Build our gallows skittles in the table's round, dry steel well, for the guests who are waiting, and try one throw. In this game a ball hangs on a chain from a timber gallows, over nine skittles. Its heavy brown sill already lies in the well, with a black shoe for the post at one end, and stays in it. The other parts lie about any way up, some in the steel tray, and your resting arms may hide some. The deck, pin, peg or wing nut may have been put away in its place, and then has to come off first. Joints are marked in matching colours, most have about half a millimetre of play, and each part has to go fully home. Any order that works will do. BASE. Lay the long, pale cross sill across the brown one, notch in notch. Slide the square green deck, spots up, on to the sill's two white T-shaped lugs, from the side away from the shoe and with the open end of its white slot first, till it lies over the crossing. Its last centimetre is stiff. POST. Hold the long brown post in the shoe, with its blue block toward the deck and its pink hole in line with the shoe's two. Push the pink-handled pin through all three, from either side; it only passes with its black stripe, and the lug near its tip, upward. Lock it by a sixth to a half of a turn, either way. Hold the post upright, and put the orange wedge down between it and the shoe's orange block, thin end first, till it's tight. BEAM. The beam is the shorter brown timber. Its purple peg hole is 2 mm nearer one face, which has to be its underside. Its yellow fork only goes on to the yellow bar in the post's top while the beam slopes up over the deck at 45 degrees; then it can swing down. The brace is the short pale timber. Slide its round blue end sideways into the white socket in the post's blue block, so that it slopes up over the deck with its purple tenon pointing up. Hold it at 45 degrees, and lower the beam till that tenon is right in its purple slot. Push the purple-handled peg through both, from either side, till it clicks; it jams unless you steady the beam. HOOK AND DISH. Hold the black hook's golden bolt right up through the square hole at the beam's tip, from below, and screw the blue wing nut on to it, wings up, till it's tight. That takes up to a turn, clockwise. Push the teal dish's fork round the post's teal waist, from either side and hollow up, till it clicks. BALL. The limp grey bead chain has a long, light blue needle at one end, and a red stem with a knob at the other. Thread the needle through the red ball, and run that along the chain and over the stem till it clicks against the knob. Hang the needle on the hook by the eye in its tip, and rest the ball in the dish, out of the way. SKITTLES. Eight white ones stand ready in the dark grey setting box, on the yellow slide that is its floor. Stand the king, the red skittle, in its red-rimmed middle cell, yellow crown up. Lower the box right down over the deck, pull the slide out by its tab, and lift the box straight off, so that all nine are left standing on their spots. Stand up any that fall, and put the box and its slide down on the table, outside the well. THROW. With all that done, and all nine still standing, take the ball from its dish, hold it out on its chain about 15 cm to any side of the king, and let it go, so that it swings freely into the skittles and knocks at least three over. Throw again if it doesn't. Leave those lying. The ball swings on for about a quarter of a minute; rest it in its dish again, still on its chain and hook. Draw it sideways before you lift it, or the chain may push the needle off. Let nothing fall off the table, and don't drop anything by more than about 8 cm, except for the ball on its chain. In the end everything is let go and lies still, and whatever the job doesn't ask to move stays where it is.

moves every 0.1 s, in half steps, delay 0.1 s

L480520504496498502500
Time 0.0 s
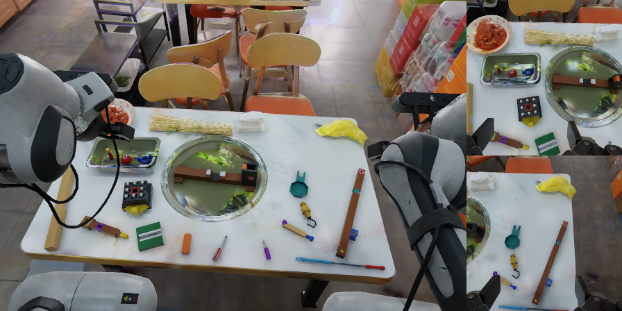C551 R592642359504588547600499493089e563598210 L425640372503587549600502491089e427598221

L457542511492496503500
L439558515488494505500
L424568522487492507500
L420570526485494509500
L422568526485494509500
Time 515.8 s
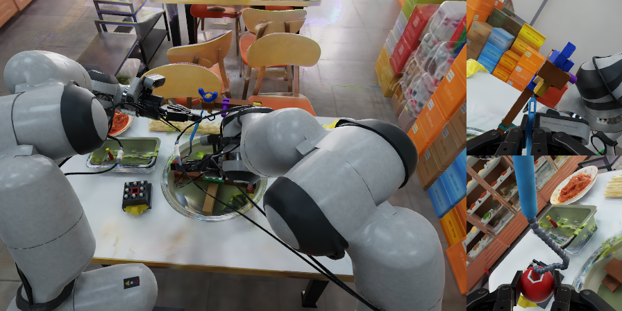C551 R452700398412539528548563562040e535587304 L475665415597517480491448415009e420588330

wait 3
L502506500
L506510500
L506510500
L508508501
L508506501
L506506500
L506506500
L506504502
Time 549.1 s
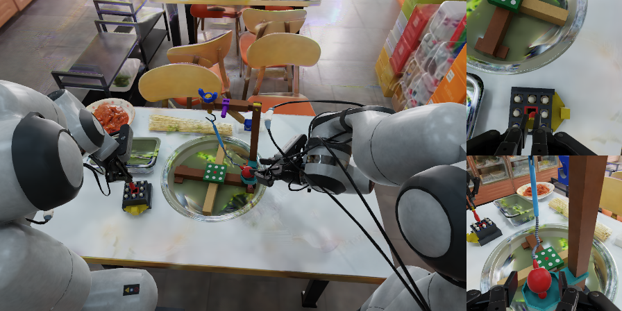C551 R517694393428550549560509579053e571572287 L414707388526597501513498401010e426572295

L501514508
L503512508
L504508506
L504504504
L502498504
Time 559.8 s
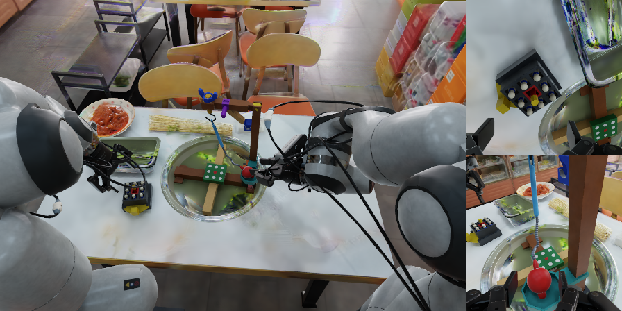C551 R517695393428550549560509579053e571572287 L413709388540591501541480589089e424574301

L483532511477456480500
L483530509477456480500
L483528509477456480500
L483528509477456480500
L483526507477458480500
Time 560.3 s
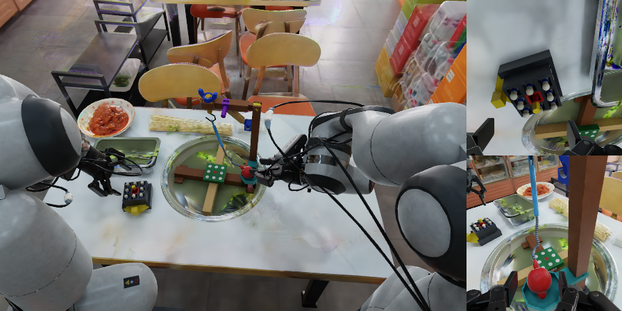C551 R517695393428550549560509579053e571572287 L411713388553585504515487598089e420576308

L485524507481466484500
L484524505481468484500
L486524505481466484500
L486520505483470487500
L488518503487480493500
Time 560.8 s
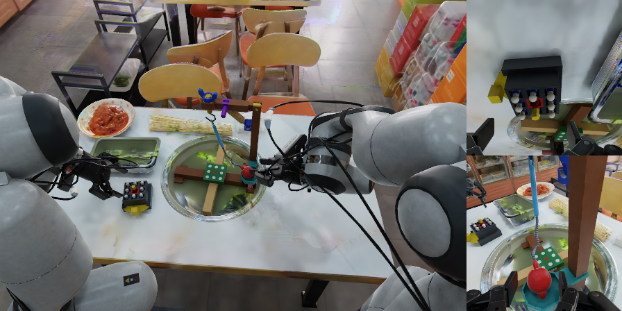C551 R517695393428550549560509579053e571572287 L410715388561579508494495600089e417578312

L490514503490488497500
L492510505492492499500
L494508506494494500500
L494508504494494500500
L494510504494496500500
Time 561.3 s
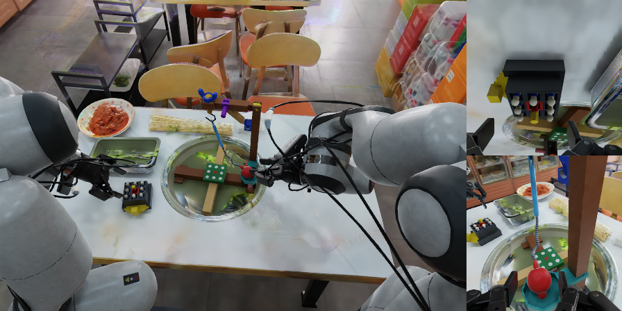C551 R517695393428550549560509579053e571572287 L409716389562578508490498599089e416579314

L496508502
L498506502
hold
hold
hold
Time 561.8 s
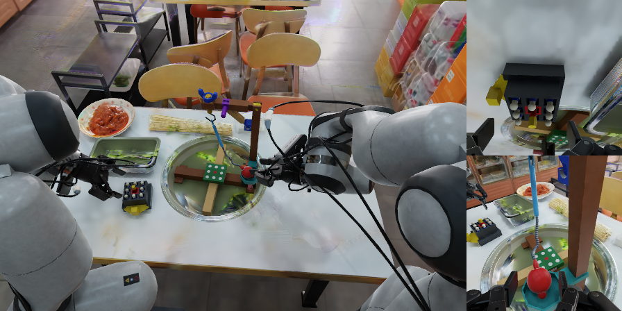C551 R517695393428550549560509579053e571572287 L409718389562578507489500599089e416580315

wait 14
L502502496
L504506496
L504510496
L506514496
L508518497
L508520499
L506518500
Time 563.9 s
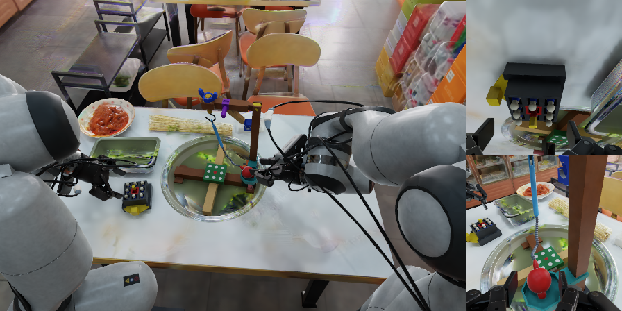C551 R517694393428550549560509579053e571572287 L409718389562578507489500599089e416580316

L506518502
L506518502
L506518502
L506516502
L504516504
L502514506
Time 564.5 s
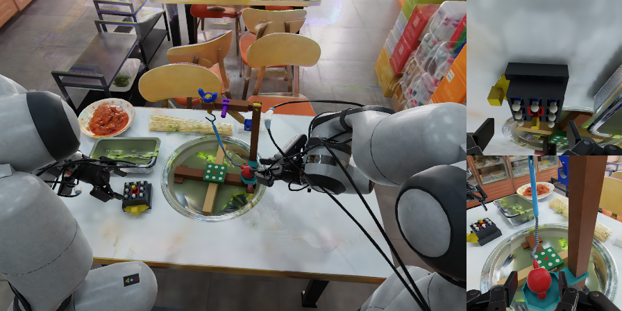C551 R517694393428550549560509579053e571572287 L410719388562578507489500599089e416580316

L500510506
L498506504
L498502502
L498498504
L498498504
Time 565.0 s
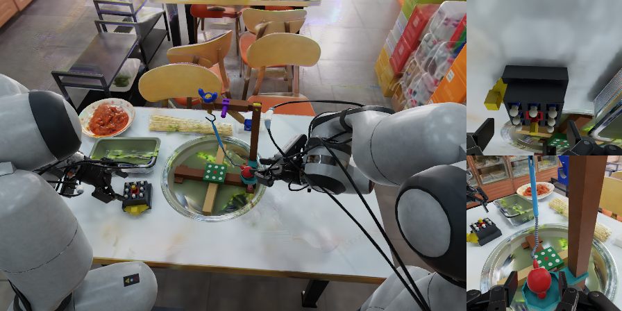C551 R517694393428550549560509579053e571572287 L410720388562578507489500599089e416580317

L498498504
L498498502
L498498502
L498498502
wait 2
L504510500
L508522501
L510534501
L514542501
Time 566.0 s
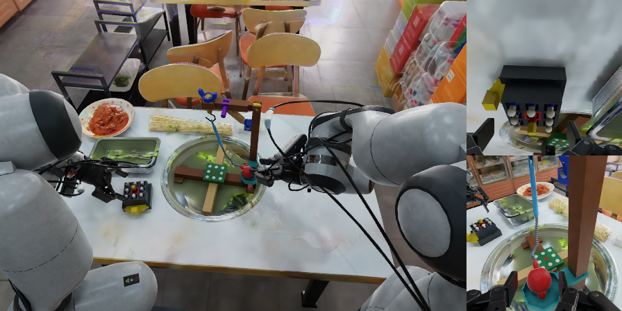C551 R517694393428550549560509579053e571572287 L410721389562578508489499599089e416581318

L512534499
L510532501
L510528501
L508524503
L508518503
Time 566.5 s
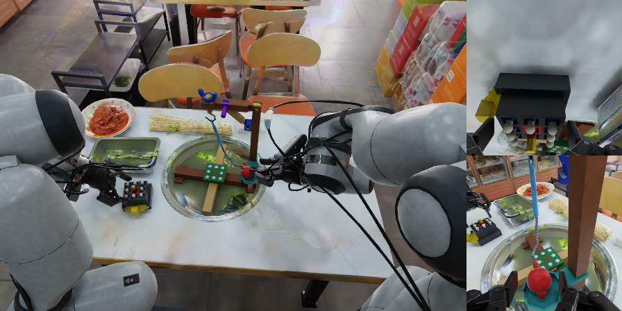C551 R517694393428550549560509579053e571572287 L412727389562578507489499599089e415583321

L508518503
L508518505
L508522505
L508524503
L506520502
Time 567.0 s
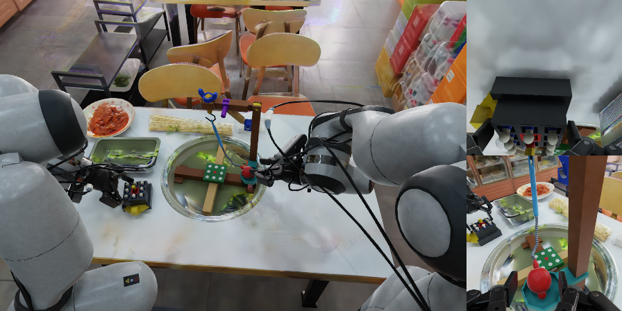C551 R517694393428550549560509579053e571572287 L413730389562578508489499599089e415584323

L504514502
L504508502
L502504502
L502502502
L502502502
hold
L502502500500500502460
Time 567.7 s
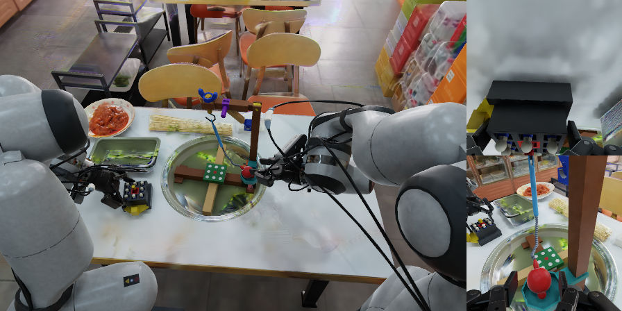C551 R517694393428550549560509579053e571572287 L413731390562578507489499599089e415585324

L500502500500498502460
L500502498500498500460
L500502498500498500460
L500502498500500500460
L500502498500500500460
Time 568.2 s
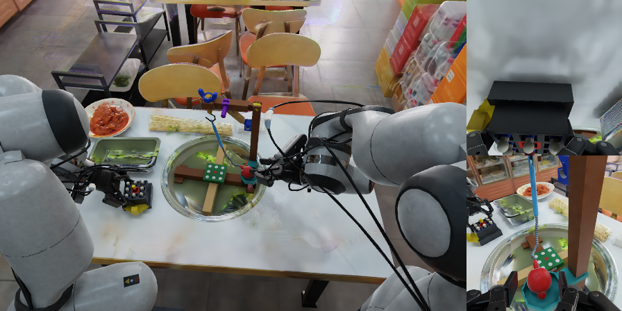C551 R517694393428550549560509579053e571572287 L413731390562578507489499599078e415585324

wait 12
R501492484499484492500 L500492496
R505484468495470482500 L500482496
R507476456494460475500 L500464496
R512462453494460473500 L500446496
R514452453496460472500 L500424496
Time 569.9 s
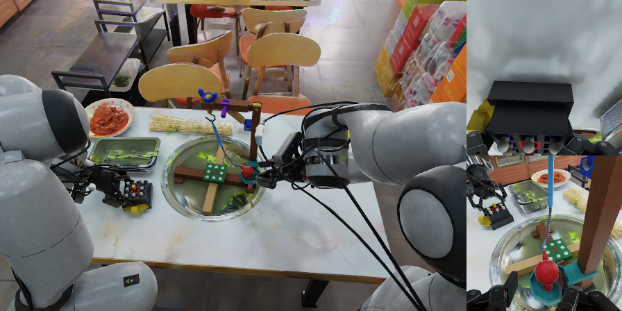C551 R517695389427560533545505589053e573572285 L413731390561579508489499599078e415584323

R514448449498460472500 L502402496
R514450455500466474500 L525390490498502500490
R511456461502472474500 L547384484496506500490
R511464465502474476500 L566386477496510500490
R510472473501484484500 L556410476496508500490
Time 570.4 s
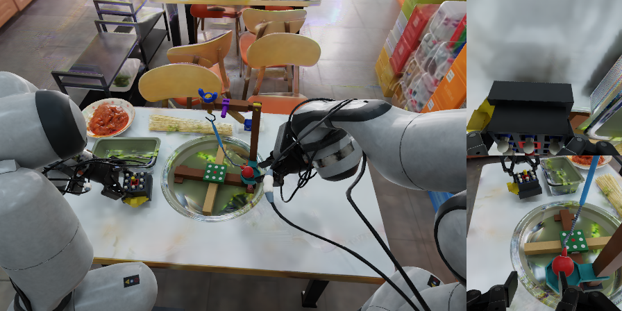C551 R518690382434573516523499597053e578572279 L417719392561579508491497600078e418580317

R510474475501484482500 L566426479496510500490
R512474473502482480500 L574440484494512500490
R512472471500478476500 L585446489494514500490
R508468473502478476500 L592460499494514500490
R510466475502478476500 L592470509494514502490
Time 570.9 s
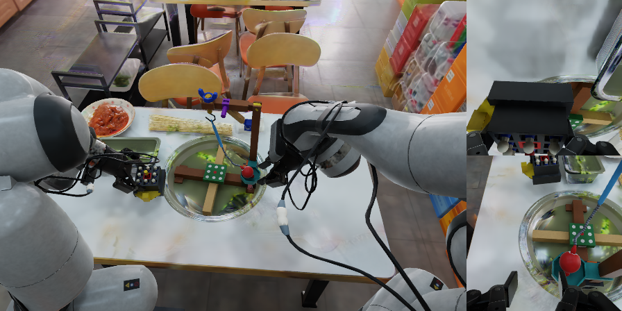C551 R519688380443582509509495599053e579571276 L431713393562578504499496600078e423577312

R510466475504478476500 L591480517496512502490
R512472479501484482500 L561480517496506502490
R512474481504486480482 L558488529498504500490
R514476481504484478482 L559494541498504500490
R514474479506482474483 L568502552498506500490
